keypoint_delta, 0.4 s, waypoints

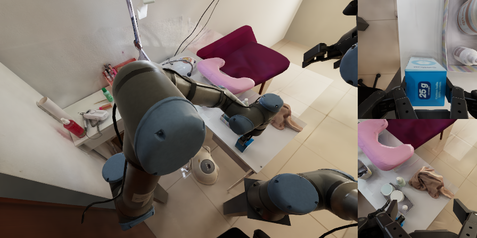R 444 329 423, 8 87 48, 99 0 -16, 87. L 299 717 343, -1 100 0, 80 0 60, 55. Camera 763, -7 82 57, 100 8 0

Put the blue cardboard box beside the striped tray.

R500500500 L500500500511501507489501492
